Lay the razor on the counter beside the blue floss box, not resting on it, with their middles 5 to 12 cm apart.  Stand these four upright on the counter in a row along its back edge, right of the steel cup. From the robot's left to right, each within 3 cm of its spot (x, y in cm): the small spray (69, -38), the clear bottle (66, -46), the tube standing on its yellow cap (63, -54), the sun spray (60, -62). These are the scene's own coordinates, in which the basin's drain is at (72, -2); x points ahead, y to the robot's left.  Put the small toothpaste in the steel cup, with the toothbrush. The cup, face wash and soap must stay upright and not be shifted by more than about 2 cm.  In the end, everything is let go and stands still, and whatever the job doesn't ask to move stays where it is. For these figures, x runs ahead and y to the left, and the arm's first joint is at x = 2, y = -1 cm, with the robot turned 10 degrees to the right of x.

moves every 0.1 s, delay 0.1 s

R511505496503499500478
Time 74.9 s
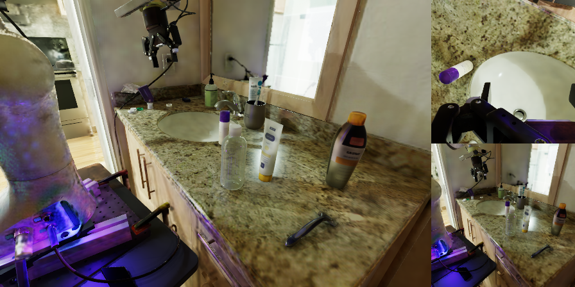C527 R459522431518596479417527548088e401430337

R521510492505497501478
R541519485510494501479
R557526478514492502500
R570531470518491503500
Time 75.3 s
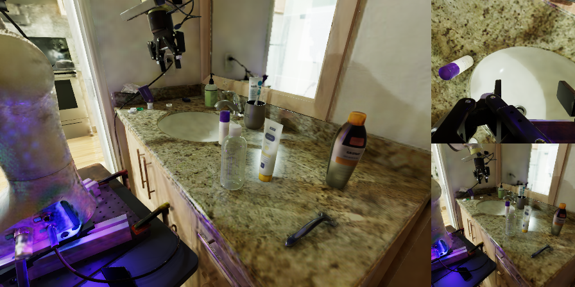C527 R469526430517597486414522546066e403429336

R576533464521489503500
R572532464522489504500
R568530467521489504500
R557526475518490503500
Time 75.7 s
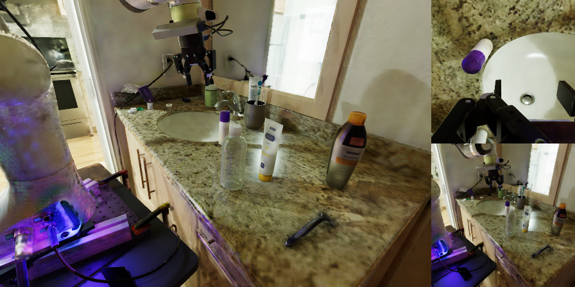C527 R492537419513599508408509539066e407429334

R550523482515491503500
R538520491511493503500
R530517497509494502500
R519509504506496501500
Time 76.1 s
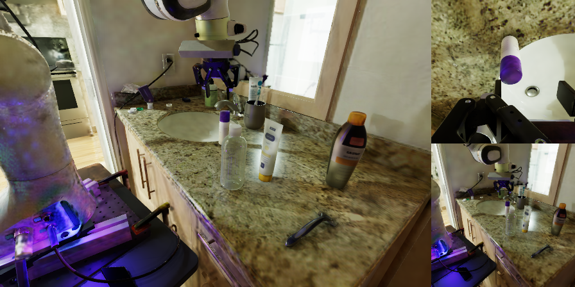C527 R505544411509597521405502533066e413429335

R512502508503498500500
R506498510
R504496510
R503497508
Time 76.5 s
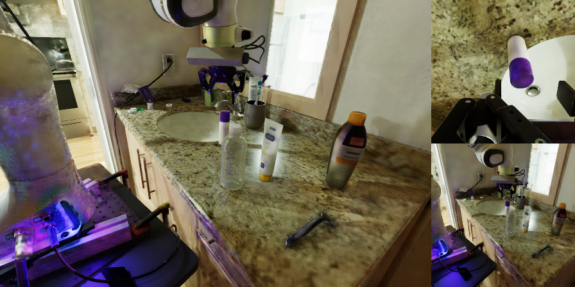C527 R507545412508597523405501531066e416429336

R504497507
R504498506
R503499504
R502501502
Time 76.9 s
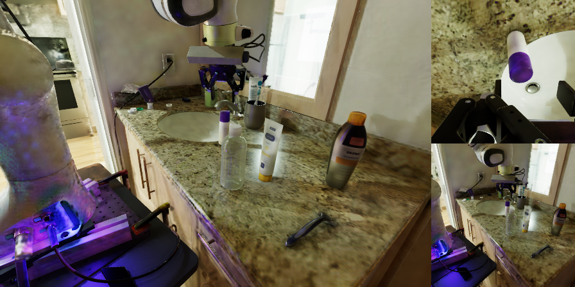C527 R508544413509597524405501531066e416429337

hold
hold
hold
hold
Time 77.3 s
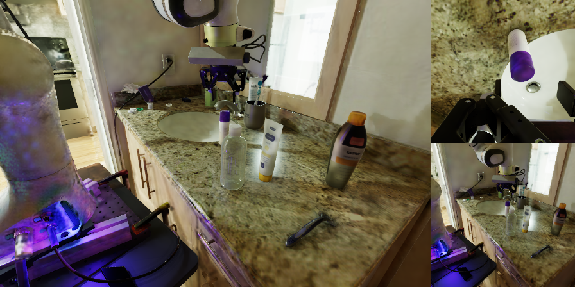C527 R508545414509597524405501531066e417429337

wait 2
R500511498
R500523497
R501537497
R500549497
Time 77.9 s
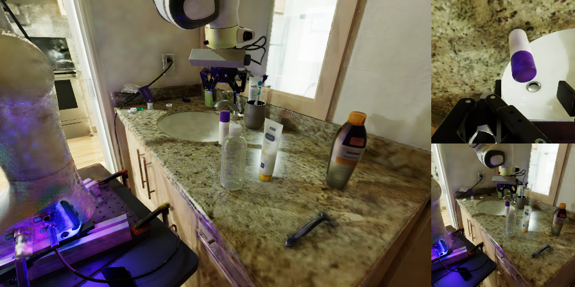C527 R509548414509596525405500531066e419429340

R499550499
R499548501
R499537502
R499527502
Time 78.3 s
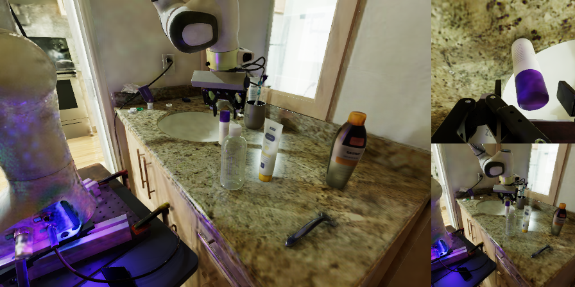C527 R510561414508597525405500531066e424431347

R499516501
R499508501
R500503501
hold
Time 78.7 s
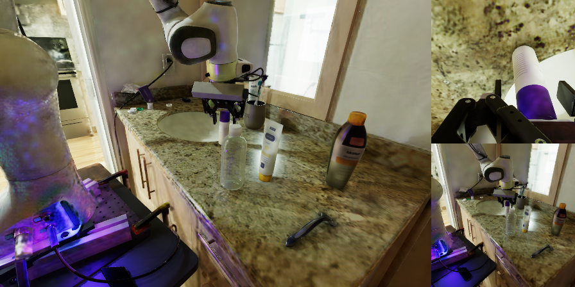C527 R510566415509597524405501531066e427432351

hold
hold
hold
hold
R499501501500500500460
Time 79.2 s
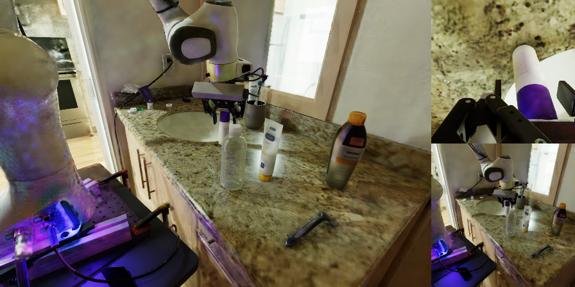C527 R510566415509597524405501531066e427432351

R499501501500500500460
R499501501500500500460
R499501500500500500460
R499500500500500500465
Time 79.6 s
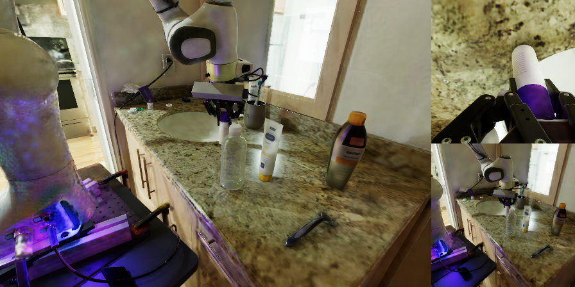C527 R510566415509597524405501531035e427432351

R499500500500500500465
R499500500500500500465
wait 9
R501488499
R502476498
R524471493500507500490
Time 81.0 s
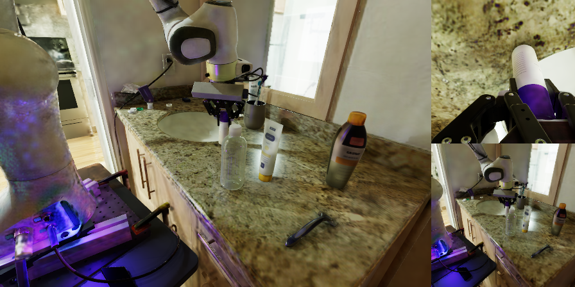C527 R510566415509597524405501531035e427432351

R544466487501513501490
R570470484501521502490
R589478483500526502490
R601488493498530502490
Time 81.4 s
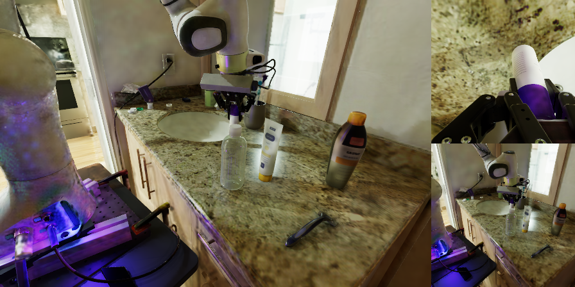C527 R524557413514596526411500546035e430433353

R607499505497532502490
R608505520496532503490
R607507531496532503490
R599506538497529502490
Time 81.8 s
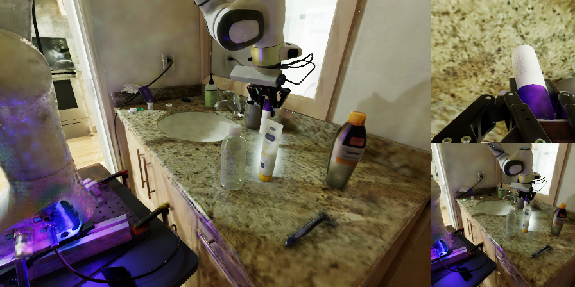C527 R552555416520596520430499572035e442440363

R592503541497527502490
R574507535497522501490
R560511529497518501490
R541513515497512501490
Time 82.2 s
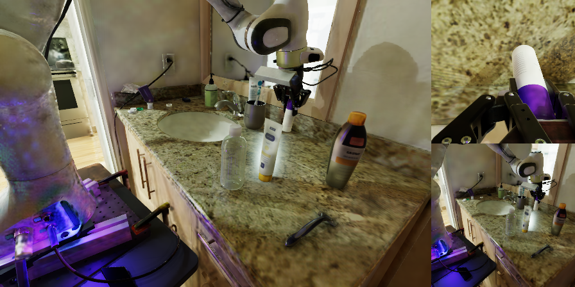C527 R573559429523596515449499586035e455453377

R526513504497507501490
R517506496498504501490
R511497492498503501490
R508491493499503501490
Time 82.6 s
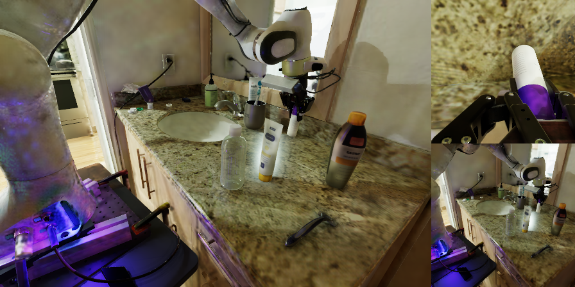C527 R578565432523596512453500588035e460461382

R506488494
R505489494
R505490494
R504491493
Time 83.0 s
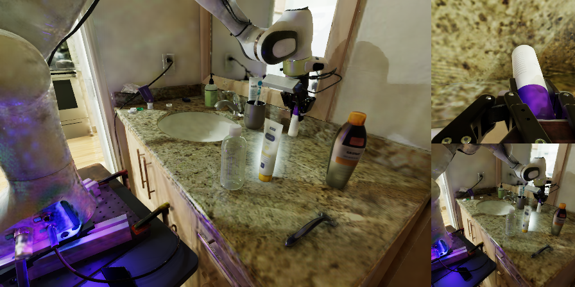C527 R579564432523596513454499589035e460461382

R503494494
R501497496
R499499498
hold
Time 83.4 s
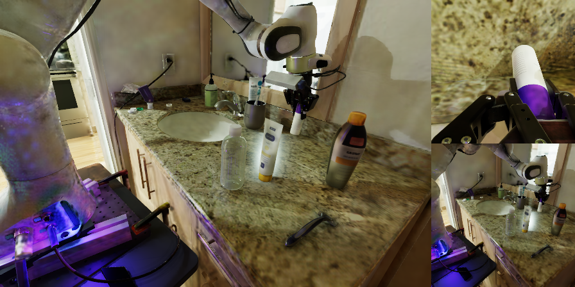C527 R580562430523597512455500589035e461461381

hold
hold
hold
hold
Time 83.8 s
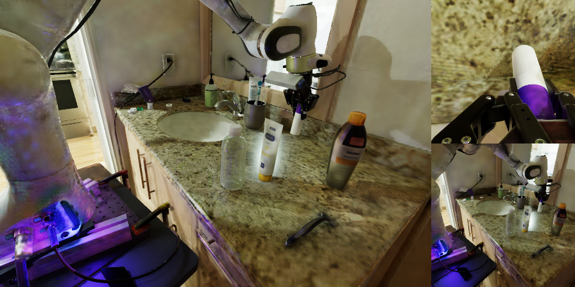C527 R580562430523597511455500589035e460461381

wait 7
R499503499
R500506499
R500509499
R500511499
R500511500
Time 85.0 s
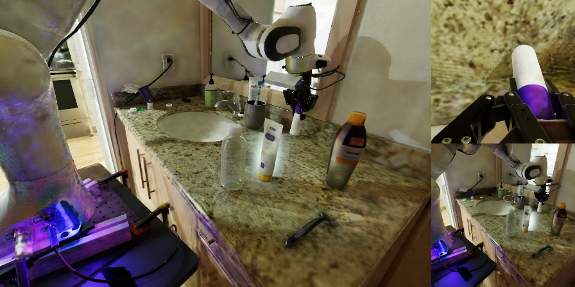C527 R579563430522597511455500589035e460461381

R502511501
R503509501
R504509501
R505508501501500498523
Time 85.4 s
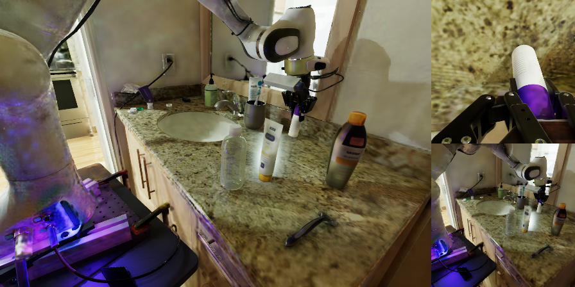C527 R578564430521597511455500589035e460461381

R505507502501500498523
R505507502501500498523
R505506502501500498515
R505507501
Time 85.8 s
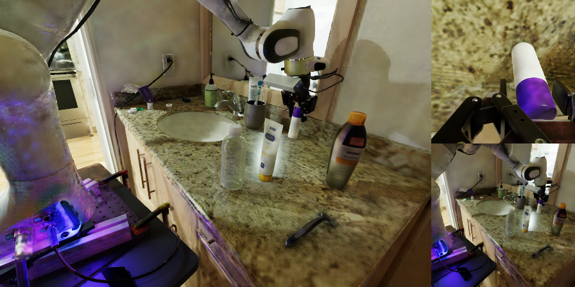C527 R579565430522597511455500589058e461462381

R504506501
R503504500
R502501500
R501499501
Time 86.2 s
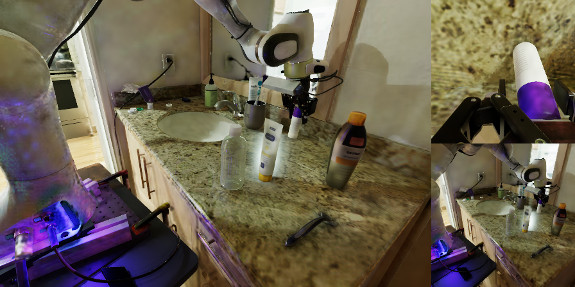C527 R579567430523597511455501589058e461462382

R501497501
R500497502
R500497502
R497486501
R495475499
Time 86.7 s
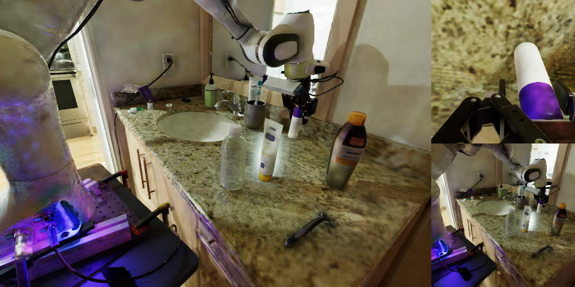C527 R580567430524597511455501589058e461462381

R489456495
R483441491
R476433472499499502490
R470431454497499502490
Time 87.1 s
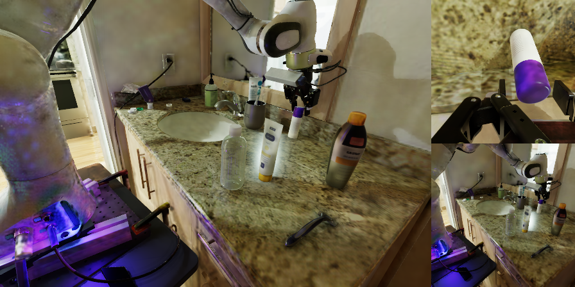C527 R580554431525596514455499589057e458457378

R464445429497499503491
R458459413497499503500
R453478402497498504500
R451490397497497504500
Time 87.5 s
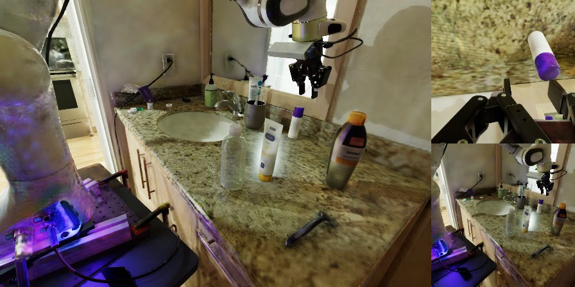C527 R576538411525596513455500589047e450445367

R451498398498497503500
R453500400498497502500
R455501402499496501500
R455501405499496501500
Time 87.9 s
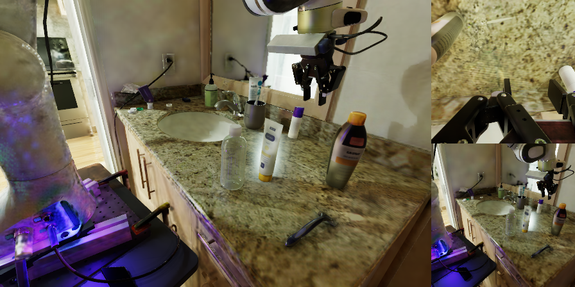C527 R567537381523597511454500589047e441437354

R456500406500496501500
R457499407500497500500
R458504408500497500500
R459510410500497500500
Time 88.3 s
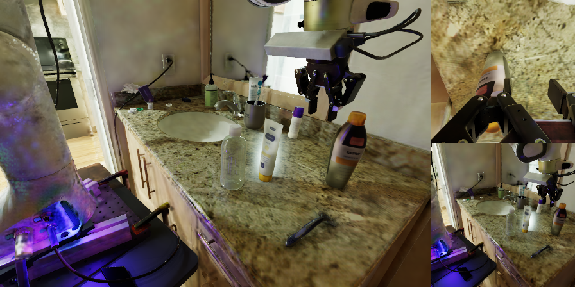C527 R559537351522597511453500588047e434433343

R461528418500496500500
R464544426500496500500
R471558445
R477567459
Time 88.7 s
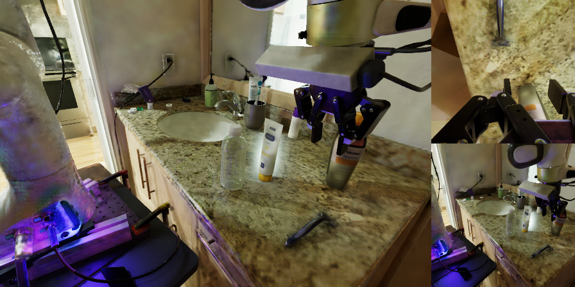C527 R550546327522597513451500587047e432432337

R485566471
R491563476497499502500
R495550482496499502500
R497538487497499502500
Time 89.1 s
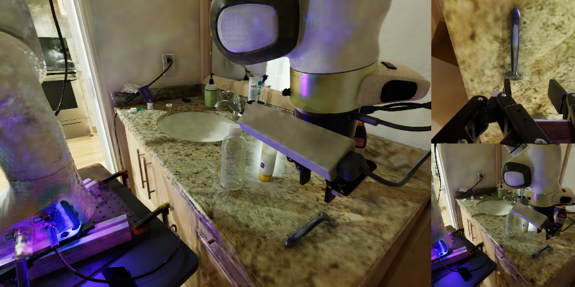C527 R546563319522597514451499587047e439434340

R499523493
R501511496
R503503497
R503500498
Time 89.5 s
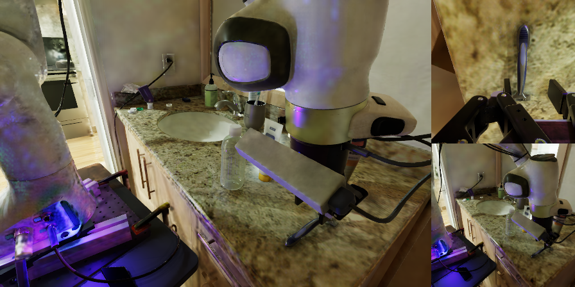C527 R545569318521597512450500587047e444436343

R502500498
hold
hold
hold
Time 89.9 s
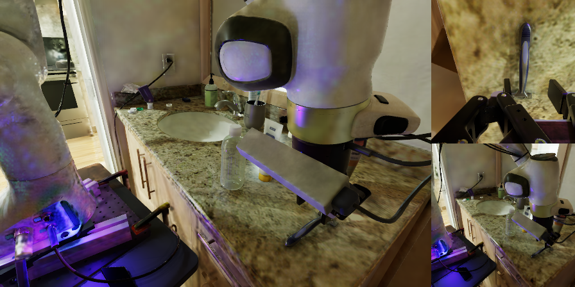C527 R545568317521597512450500587047e444436342

hold
hold
hold
hold
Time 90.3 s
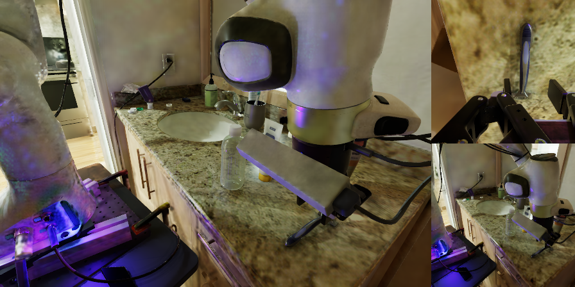C527 R545568317521597512450500586047e444436343

hold
hold
hold
hold
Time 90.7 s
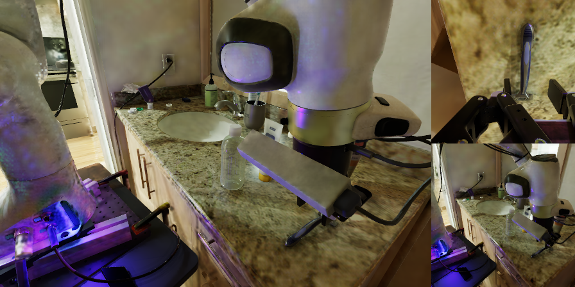C527 R546569317521597512450500586047e445437343

hold
R500506502
R501512502
R502520502
R503525501
R505526500
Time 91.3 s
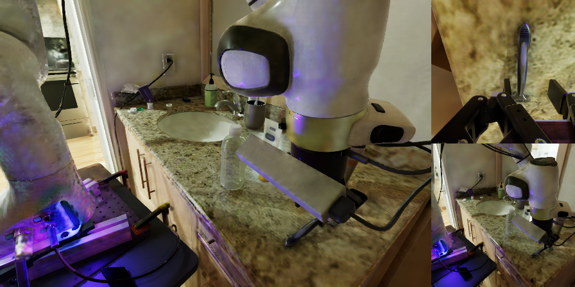C527 R545572319521597514450498586048e447438344

R506525498497499500500
R507520497497499499500
R506515496497500499500
R505509496497500499500
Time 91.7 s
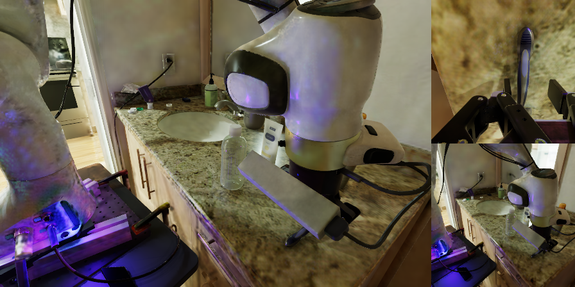C527 R546579320520597514449498586048e453441346

R504504496
R504501496
R503499496
R502499496
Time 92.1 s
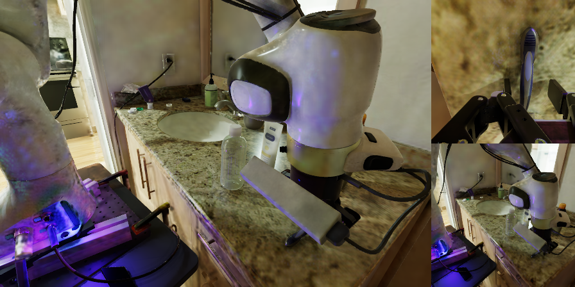C527 R547581320519597514449498586048e454442346

R502499496
R501499496
R501499497
R499500498499500499460
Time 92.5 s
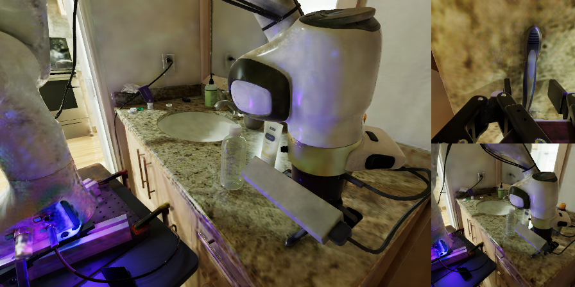C527 R548580319520597512449500586048e455442346

R498501499500500499460
R498501500500500500460
R497501500500500500472
R497500500500500500488
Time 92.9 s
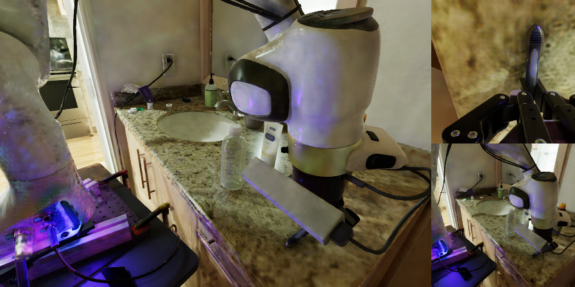C527 R548580319521597512449500586012e455442346

R497500500500500500488
R497500500500500500488
R497500501
R497500501
R497500501
R497500501
R497492501
R497483501
R497472501
R497461501
R496458504
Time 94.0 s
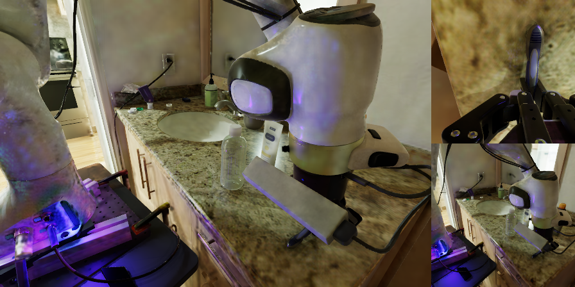C527 R549578317521597510448503586012e453441346

R494460507503501500490
R492470509503501501490
R492480508503501502490
R492487507502501502490
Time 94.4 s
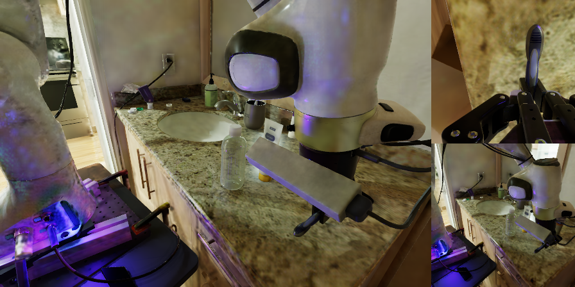C527 R549570317523597511449503586012e448438344

R494491506502501502490
R494492505
R495491504
R496491504
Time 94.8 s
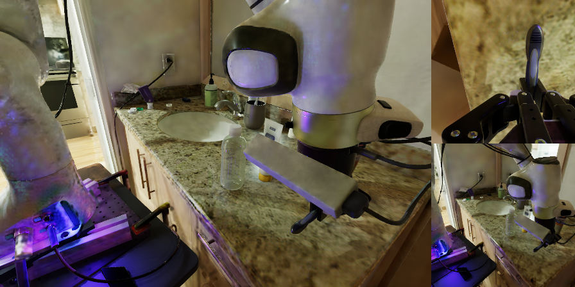C527 R548570318521597511449502586012e447437344

R497492504
R498494503
R499497501
hold
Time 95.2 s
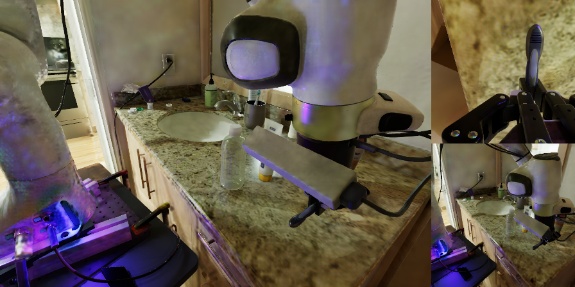C527 R547567319521597512449500586012e445437343

R500502499
R501503499
R501502499
R502502499
R502502499
R502502499
R502502499
R502502499
R502502499
R502502499
R502502499
R502502499
R502502499
R502502499
R496492502
R491481505
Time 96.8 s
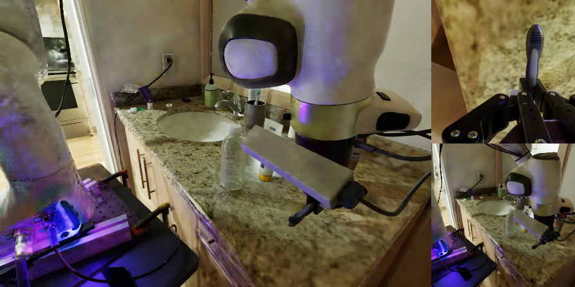C527 R547568319521597512449500586012e443436342

R479462511
R469443519502500499490
R454424528504499498490
R442412535507499497490
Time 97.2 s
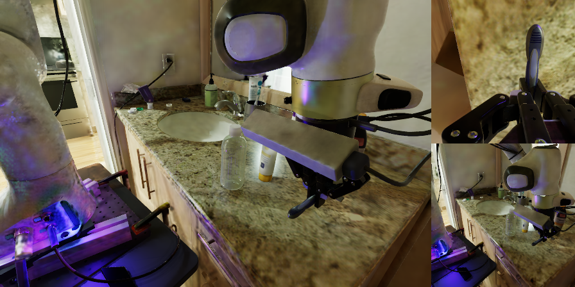C527 R544559320518598505448505586012e433433338

R434408542509499497490
R430409547509498497490
R431423557507497497490
R433437565504497497490
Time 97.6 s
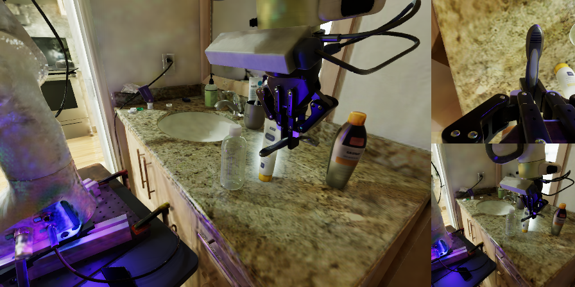C527 R529534332519598511447501585012e406431325

R438460576502497498490
R443477582
R448491584500498500490
R451498586500498500490
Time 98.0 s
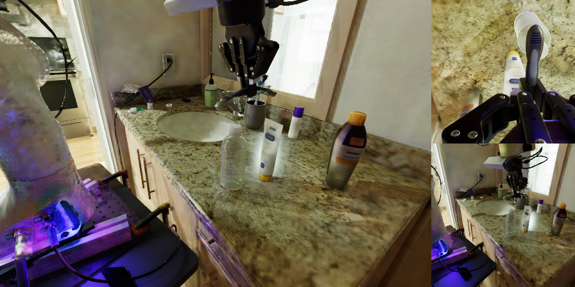C527 R514523356521597512444502583012e388434321

R453499588502497500490
R454498590503497500490
R455497590503498500490
R456496589504498500490
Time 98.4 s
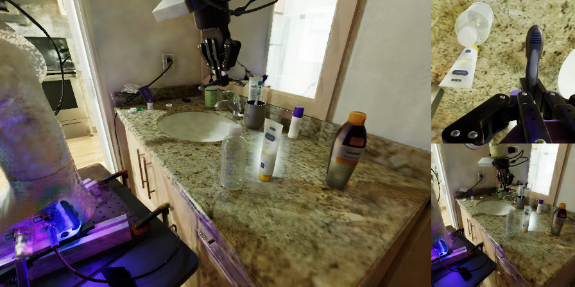C527 R503523383520597511441503581012e386435321

R459498589504498500490
R462501590503498500490
R468506592503498501490
R473510595502498502490
